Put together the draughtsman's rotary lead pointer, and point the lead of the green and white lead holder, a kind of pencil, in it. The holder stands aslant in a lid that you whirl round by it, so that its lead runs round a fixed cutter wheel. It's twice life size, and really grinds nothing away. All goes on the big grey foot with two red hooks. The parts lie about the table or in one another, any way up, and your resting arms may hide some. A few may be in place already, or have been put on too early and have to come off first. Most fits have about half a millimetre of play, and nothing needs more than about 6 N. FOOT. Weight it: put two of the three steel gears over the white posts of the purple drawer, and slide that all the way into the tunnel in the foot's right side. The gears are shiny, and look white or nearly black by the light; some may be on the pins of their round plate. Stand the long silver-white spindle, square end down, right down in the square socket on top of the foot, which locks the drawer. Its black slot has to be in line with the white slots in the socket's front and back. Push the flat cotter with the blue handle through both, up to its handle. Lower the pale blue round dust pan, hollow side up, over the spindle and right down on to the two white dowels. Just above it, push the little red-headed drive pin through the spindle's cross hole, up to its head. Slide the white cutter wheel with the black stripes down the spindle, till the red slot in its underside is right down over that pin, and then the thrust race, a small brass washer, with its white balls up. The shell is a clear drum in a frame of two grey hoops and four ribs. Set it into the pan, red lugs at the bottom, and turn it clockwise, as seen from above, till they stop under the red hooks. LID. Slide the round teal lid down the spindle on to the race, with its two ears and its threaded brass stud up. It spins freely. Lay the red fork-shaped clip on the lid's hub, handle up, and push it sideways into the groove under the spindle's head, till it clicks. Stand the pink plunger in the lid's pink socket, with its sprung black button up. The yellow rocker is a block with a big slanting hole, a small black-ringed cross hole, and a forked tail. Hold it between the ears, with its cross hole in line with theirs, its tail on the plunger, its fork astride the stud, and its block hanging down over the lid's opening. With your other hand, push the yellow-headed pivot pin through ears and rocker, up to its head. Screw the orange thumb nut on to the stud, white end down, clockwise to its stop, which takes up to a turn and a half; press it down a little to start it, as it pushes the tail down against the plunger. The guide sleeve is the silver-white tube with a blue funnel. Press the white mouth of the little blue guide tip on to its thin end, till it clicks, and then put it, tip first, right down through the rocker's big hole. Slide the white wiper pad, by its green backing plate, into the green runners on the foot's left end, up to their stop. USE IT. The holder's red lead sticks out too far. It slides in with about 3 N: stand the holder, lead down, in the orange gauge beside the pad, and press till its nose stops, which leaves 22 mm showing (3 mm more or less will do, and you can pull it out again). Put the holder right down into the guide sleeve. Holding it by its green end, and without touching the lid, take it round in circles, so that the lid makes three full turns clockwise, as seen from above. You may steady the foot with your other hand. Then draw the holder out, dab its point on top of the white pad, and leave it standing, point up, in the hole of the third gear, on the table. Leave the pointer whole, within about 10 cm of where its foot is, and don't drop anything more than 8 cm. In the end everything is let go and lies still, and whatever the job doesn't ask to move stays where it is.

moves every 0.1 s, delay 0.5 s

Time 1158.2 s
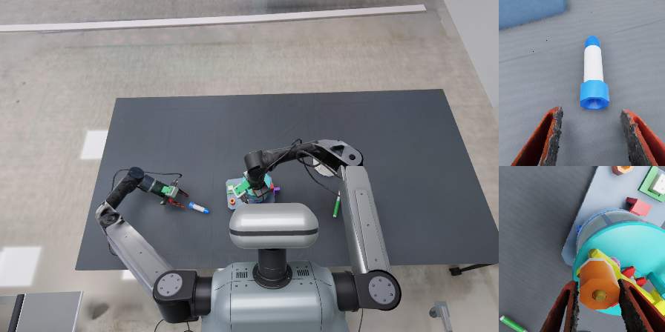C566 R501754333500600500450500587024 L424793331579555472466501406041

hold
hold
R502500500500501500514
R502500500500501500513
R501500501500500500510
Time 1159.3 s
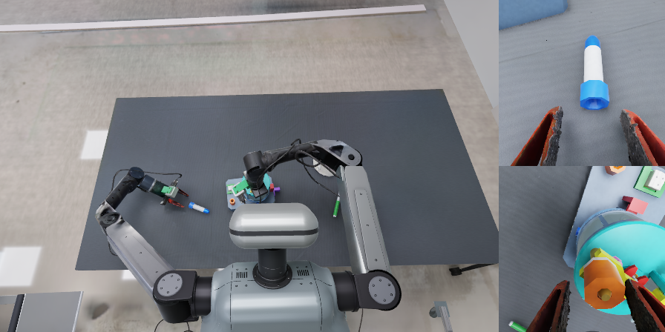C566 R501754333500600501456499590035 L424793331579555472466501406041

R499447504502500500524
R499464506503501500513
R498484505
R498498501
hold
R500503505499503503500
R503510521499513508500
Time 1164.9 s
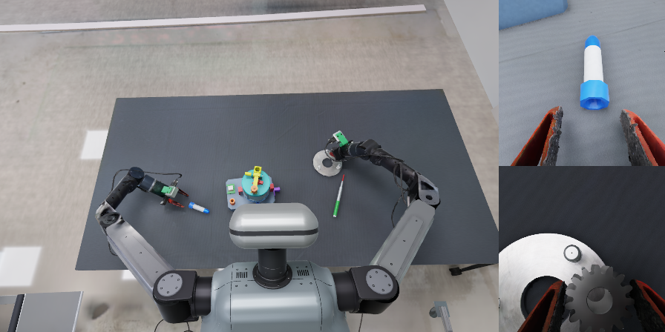C566 R593790394475587542586500552042 L424793331579555472466501406041

hold
hold
hold
R498498495500497500490
R496496489500495500490
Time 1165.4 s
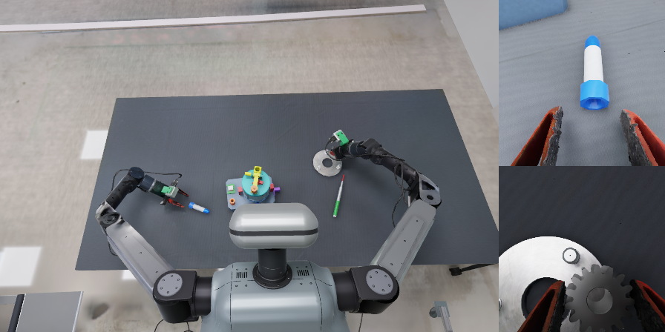C566 R594789395475587542586500551042 L424793331579555472466501406041

R497495486500494500490
R499496486499493500490
R500497488499495500490
R498497489500496500490
R494497488500496499490
R494498487500496499490
R493498487500495500490
R494499487500495500490
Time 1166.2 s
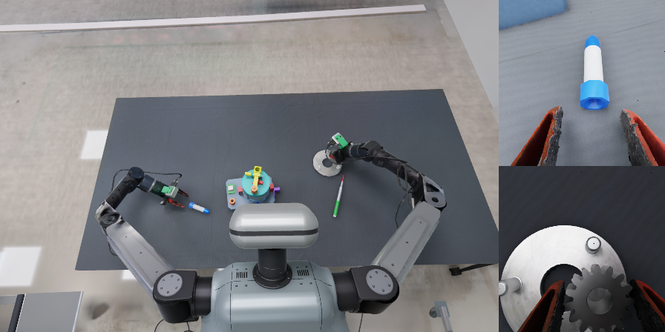C566 R591787390471587540581500559042 L424793331579555472466501406041

R495499487500496500490
R494500486500495500490
R496501488500496499490
R495501488499497499490
R493501488499497500490
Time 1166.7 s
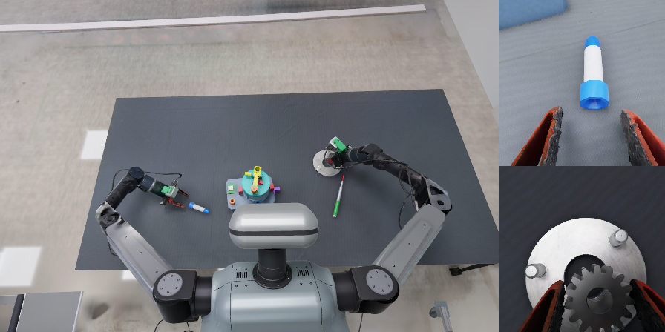C566 R588785384468587537576500566042 L424793331579555472466501406041

R491501487500496500490
R492501487500496500490
R492501486499497500490
R492501487499497499490
R491502487500496499490
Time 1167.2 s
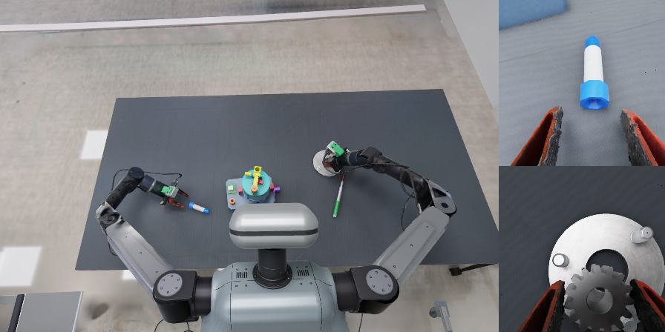C566 R585784379465587535571500570042 L424793331579555472466501406041

R493502489500496500490
R493502488499497500490
R492501488500497500490
R490502487500497500490
R490502487499497500490
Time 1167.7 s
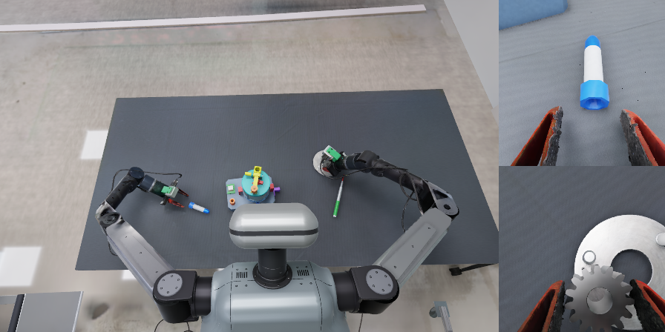C566 R580784373463587533566500575042 L424793331579555472466501406041

R490502487499496500490
R490502487500496500490
R490502487500497499490
R493503489499498499490
R492502489499497500490
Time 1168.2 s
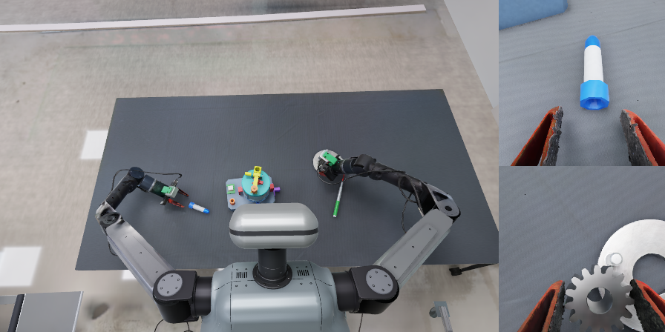C566 R576783368461587531562500578042 L424793331579555472466501406041

R490502488500497500490
R489502487500496500490
R490503487499496500490
R490503487499497499490
R489502487500497499490
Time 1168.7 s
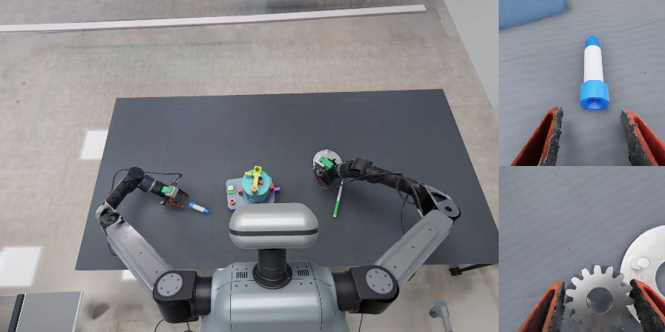C566 R571783362460587528558500582042 L424793331579555472466501406041

R487502487500496500490
R490502489499497500490
R490503489499497500490
R487503489500496500490
R486503487500496500490
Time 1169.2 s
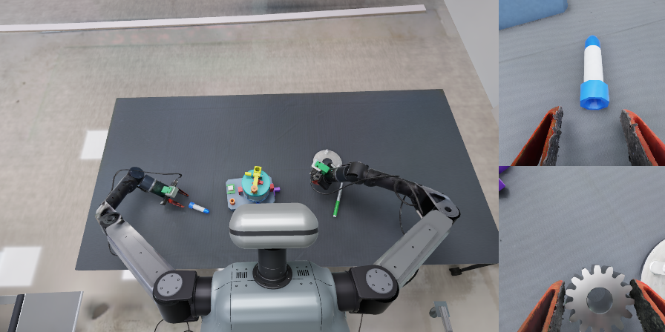C566 R566783357459587527554500584042 L424793331579555472466501406041

R485502487499496500490
R486502487499496500490
R486502487500496500490
R486503487500496500490
R488503488499497500490
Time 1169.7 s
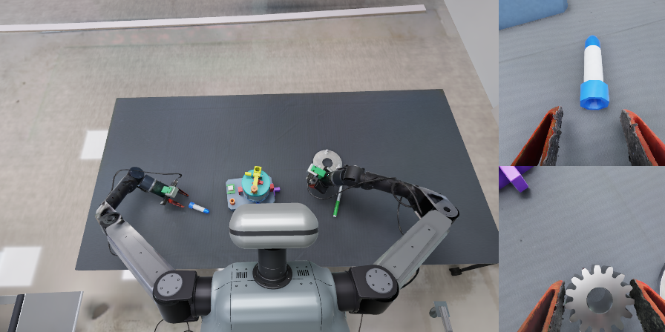C566 R562782352458587525550499587042 L424793331579555472466501406041

R487503489499497500490
R486502489500497500490
R485502487500496500490
R485503486499496500490
R485503487499496500490
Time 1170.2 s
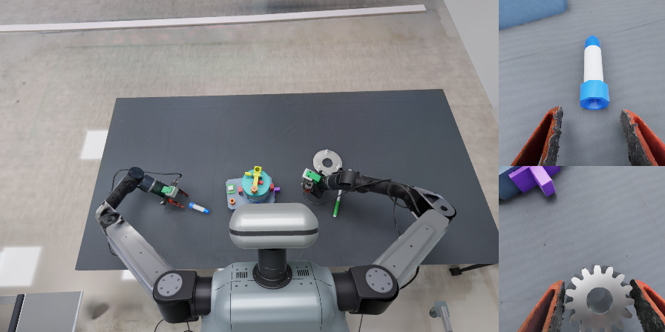C566 R557782348457587523546499589042 L424793331579555472466501406041

R485502487500496500490
R485502487500496501490
R487503489499496501490
R488503489499497500490
R486502488499497500490
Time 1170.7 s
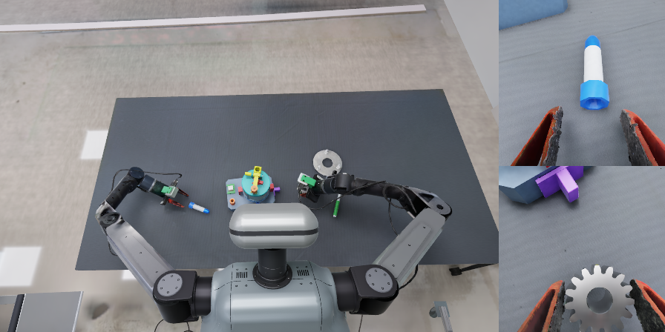C566 R552783342456587520542500591042 L424793331579555472466501406041

R484502487500496500490
R484503487500496500490
R484503486500495500490
R485503486499495501490
R485502487499496501490
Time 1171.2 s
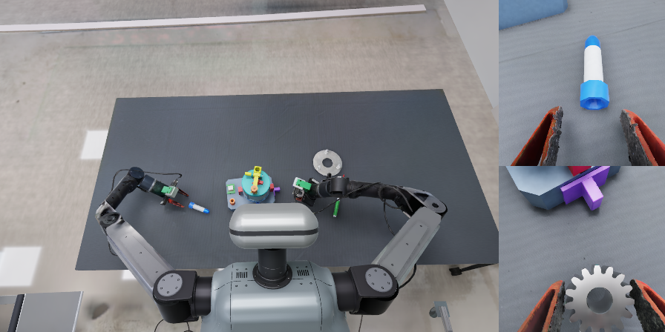C566 R547783338455587518537500593042 L424793331579555472466501406041

R487502489
R486502488500496500490
R485503487500496500490
R484503487499496500490
R484503486499495501490
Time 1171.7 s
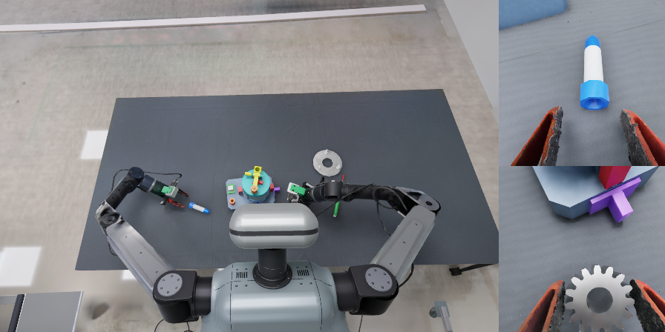C566 R541783333454587516532500595042 L424793331579555472466501406041

R483502487500495501490
R484503486500496500490
R484502486499496500490
R485502488499496501490
R486502488499496501490
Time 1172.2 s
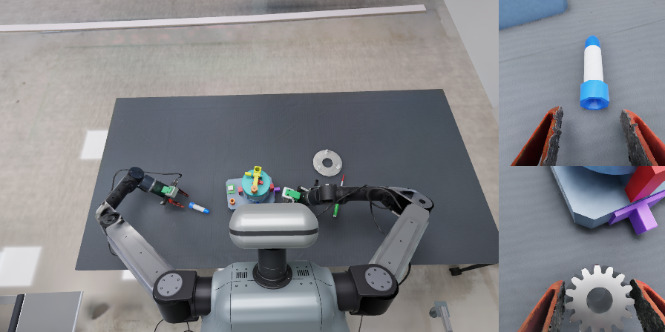C566 R536783329454587514529500596042 L424793331579555472466501406041

R486503488500496500490
R484503487500496500490
R483502486499496501490
R483502486499495501490
R483503487500495500490
